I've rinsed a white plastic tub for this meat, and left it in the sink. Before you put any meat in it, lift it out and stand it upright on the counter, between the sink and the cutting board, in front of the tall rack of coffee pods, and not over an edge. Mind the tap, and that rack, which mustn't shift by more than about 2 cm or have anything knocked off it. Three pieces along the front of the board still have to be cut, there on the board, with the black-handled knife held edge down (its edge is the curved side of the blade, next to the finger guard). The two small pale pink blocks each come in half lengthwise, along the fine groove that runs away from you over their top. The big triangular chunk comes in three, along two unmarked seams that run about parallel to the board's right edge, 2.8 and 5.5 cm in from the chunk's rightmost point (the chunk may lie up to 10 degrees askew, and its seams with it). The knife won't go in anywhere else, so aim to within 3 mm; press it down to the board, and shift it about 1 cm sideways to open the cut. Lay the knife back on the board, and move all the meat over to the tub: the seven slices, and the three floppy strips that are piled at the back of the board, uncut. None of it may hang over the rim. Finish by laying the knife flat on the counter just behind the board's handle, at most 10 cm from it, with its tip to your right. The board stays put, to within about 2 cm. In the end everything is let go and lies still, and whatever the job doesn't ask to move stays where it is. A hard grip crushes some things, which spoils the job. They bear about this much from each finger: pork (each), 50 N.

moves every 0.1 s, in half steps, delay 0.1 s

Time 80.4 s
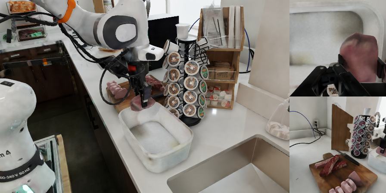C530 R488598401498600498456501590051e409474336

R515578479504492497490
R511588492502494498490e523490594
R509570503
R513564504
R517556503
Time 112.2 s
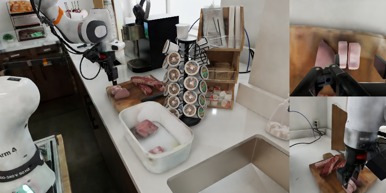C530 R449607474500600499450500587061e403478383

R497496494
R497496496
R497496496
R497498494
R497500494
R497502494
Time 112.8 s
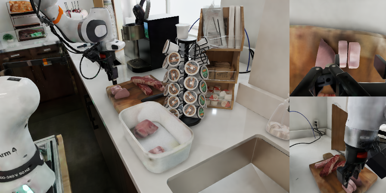C530 R448606474500600500451500587061e403477382

R499502496
hold
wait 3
R500510502
R500518500
R500526500
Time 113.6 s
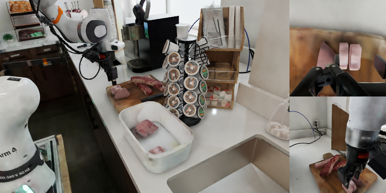C530 R448606473499600499451500587061e403477382

R500534502
R501536504
R501536506
R500534510
R500534510
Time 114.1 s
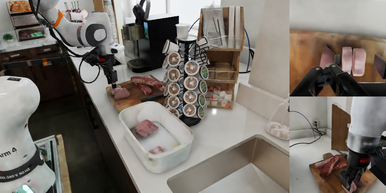C530 R448610471500600499451501587061e403478383

R498532512
R498534512
R498528512
R500522512
R502516512
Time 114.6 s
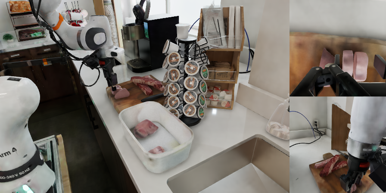C530 R447613471500600499451501587061e403478385

R502514514
R502512514
R502512512
R503510508
R505504505
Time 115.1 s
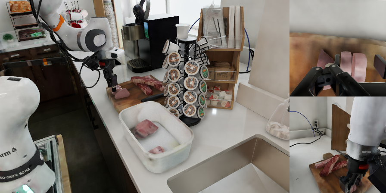C530 R447615472500600500451500587061e402479386

R505500505
R505496505
R503496504
hold
hold
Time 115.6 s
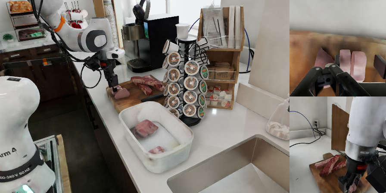C530 R448615473500600500450500587061e403479387

hold
R497500496
R499500496
R499500496
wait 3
R500514498
R500528500
R500526500
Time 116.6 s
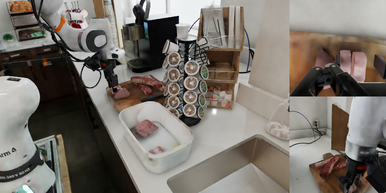C530 R447616472499600499450500587061e403480388

R502520502
R503512506
R503504508
R506500509504500499460
R503500508504500499460
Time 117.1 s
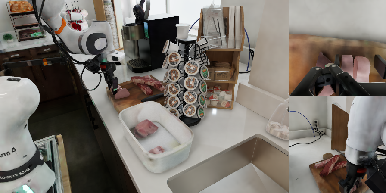C530 R447618472499600499450501587057e403481389

R503502504502500500460
R502502502500500500460
R500502500500500500461
R500502498500500500466
R500504498500500500468
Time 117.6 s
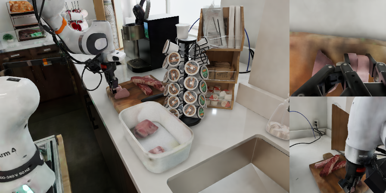C530 R447618473499600500451500587032e403480389

R500504498500500500468
R500504498500500500468
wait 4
R500472498
R500440498
R504398489
R508356476
R512348462
R512354449
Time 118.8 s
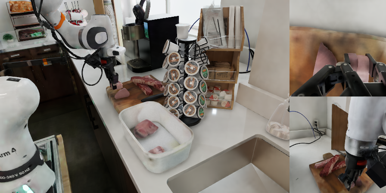C530 R449607473500600500449499586032e403478383

R507396454
R500436464498506500490
R495468470496506499490
R494484475494506499490
R496486476494506499490
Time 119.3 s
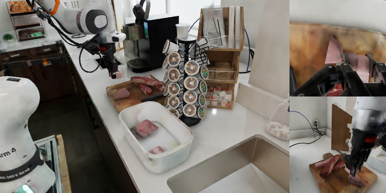C530 R451596470499600502449498586032e404474372

R497484480496504499490
R496482486
R496484490
R495488493
R497494494
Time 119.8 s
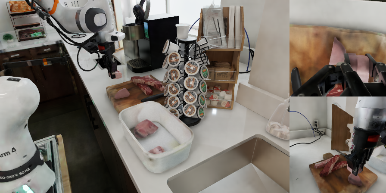C530 R450594467499600500450500587032e404474371

hold
hold
R500504502
R503504504
R503502504
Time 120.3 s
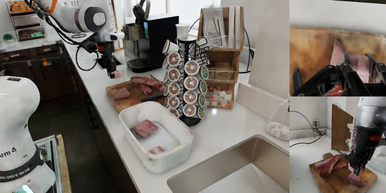C530 R450594467499600500450500587032e405473369

R503502504
R503502504
R503502504
R503502504
R516502483
R529502463
R543502438
R548500421
R549494413
R532492434
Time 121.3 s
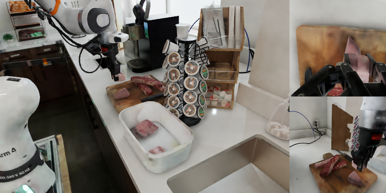C530 R458595457500600497452503588032e406473366

R530490434506496501490
R532492432506496501490
R538494421506496501490
R530494436506496501490
R534492434506496501490
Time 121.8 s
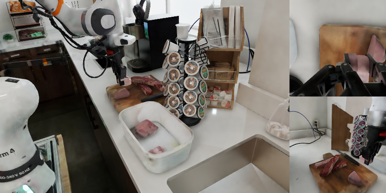C530 R465595444500600497453502588032e407472357

R536492431506496501490
R540494423506496501490
R532494436506494501490
R532492434506494501490
R536492431506494501490
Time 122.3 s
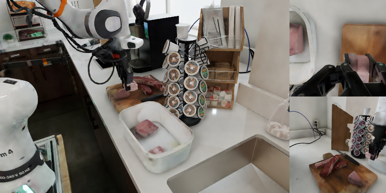C530 R472595433500600497453502588032e408472350

R543492424506496501490
R533492438506496501490
R534492436504496501490e486502462
R536492431504494501490e484502464
R542492422504494499490
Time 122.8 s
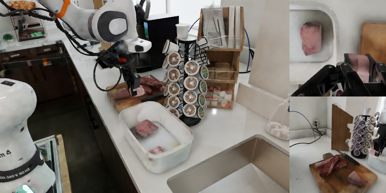C530 R480595420499600498454501589032e407473343

R532492436504494499490
R534492434
R536492431504496499490
R542492422
R534492436
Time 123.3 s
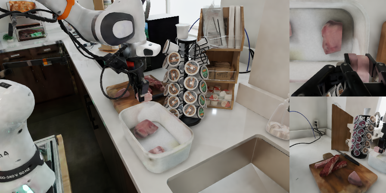C530 R487595408500600498454501589032e406473340

R534492434504496501490
R538492431504496501490
R544492422504494499490
R539490437
R544486436e493500493
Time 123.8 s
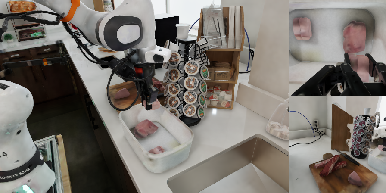C530 R494596394499600499454501589032e406474337

R548484434
R557486424
R547488440502498500490
R549504437
R551518437
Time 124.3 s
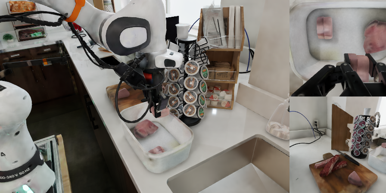C530 R501595382499600500454500589032e406474336

R556528432
R548552448
R539572467
R530586485
R523572494495496497490
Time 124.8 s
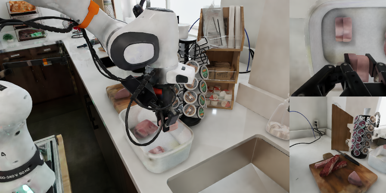C530 R506604373498600502454497589032e411474343

R519570495493496497490
R519562495495496497490
R519558493
R518552489497496496490
R517544489497496494490
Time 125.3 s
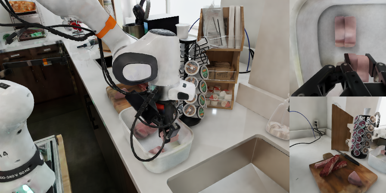C530 R506616373497600501454498589032e417475360

R517536491497496494490
R515530494
R515526494
R515522494
R515520494
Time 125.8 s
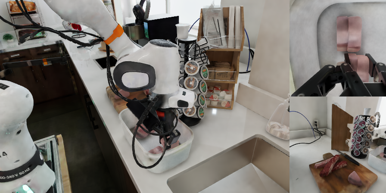C530 R506622373498600499453500588032e420477370

R515520494
R515514495
R515510495
R516504497502498498514
R516502497502498498511
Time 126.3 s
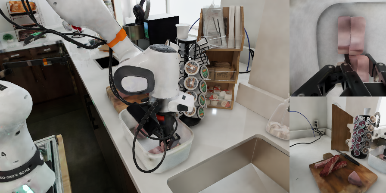C530 R506624373498600499453500588032e421478373

R516500497504498497511
R516498497504498497505
R514498498
R510500498
R504502501
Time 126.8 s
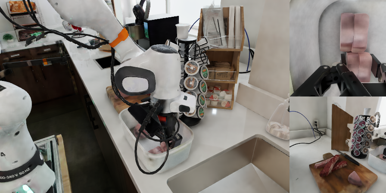C530 R508624372499600500452499588043e422479373

R502502502
hold
hold
hold
hold
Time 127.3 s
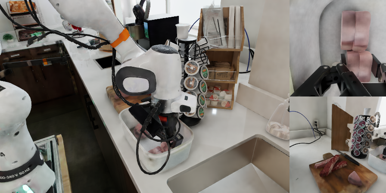C530 R508624373499600500452500588043e422478371

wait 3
R498466500
R498434500500504500500
R496388503500506500500
R488354512506508501500
R466348538511512504500
R447354561517514503500
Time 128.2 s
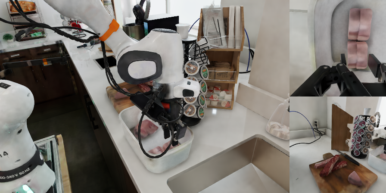C530 R511609371501600493452507588043e416475358

R433396578517512503500
R428436582510510500500
R424472581504508501500
R434498557498506502500
R436506555496506503500
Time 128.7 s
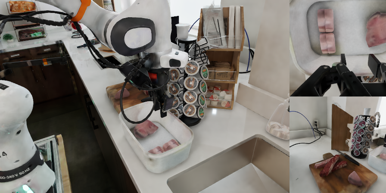C530 R502595387500600502456498590043e407474337

R438506555494506503500
R435504565496508503500
R445502551496506503500
R444504558498506502500
R443504562498508502500
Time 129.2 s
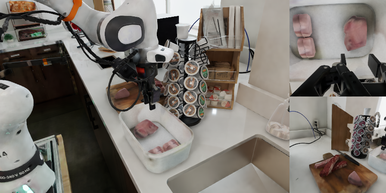C530 R494595399500600500458500591043e406473338

R439504573498508502500e494496515
R447504561498508502500e496498513
R449508563498508502505
R452512564498508502505
R449514575498508502500
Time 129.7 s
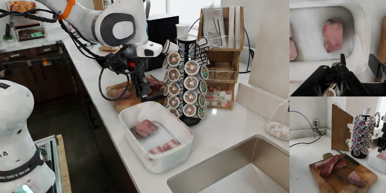C530 R486594412500600501459499591048e406473341

R459514561498508502500
R462514565496508501500
R464512569496508501500
R462510581496510501500
R470508568496508501500
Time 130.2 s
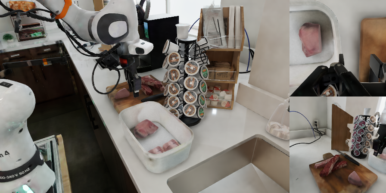C530 R478595425499600502461498592048e407472346

R473510569496508501508
R473512573496508501508
R469512582496510499506
R474512567494508499500
R473512569494508499505
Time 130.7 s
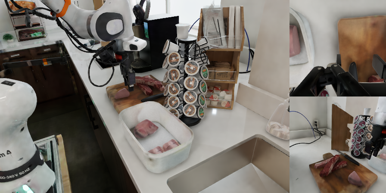C530 R473596438499600502463497593056e407472354

R473512573494508499505
R469512582496510501500
R474510567496508499500
R475516571494508499500
R477518569494508499500
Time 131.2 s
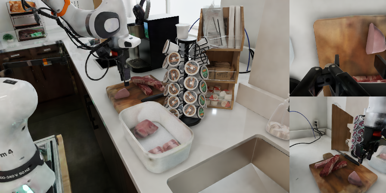C530 R467597452499600502464498593062e407473365

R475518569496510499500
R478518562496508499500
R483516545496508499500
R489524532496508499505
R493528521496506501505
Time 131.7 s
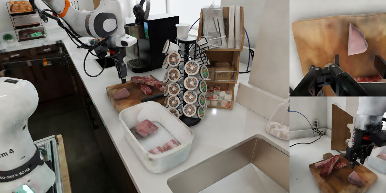C530 R463599462499600502466498594062e407475373

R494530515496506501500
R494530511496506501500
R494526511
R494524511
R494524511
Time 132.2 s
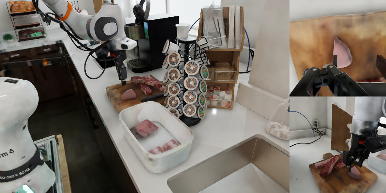C530 R463603465499600501468498595067e406476378

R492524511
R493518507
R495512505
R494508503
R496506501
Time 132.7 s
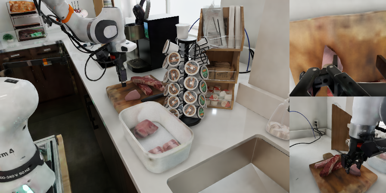C530 R462605466499600501468499595067e406477380

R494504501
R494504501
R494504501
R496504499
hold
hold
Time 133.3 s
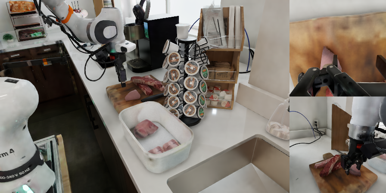C530 R461606467499600500468499595067e406477381

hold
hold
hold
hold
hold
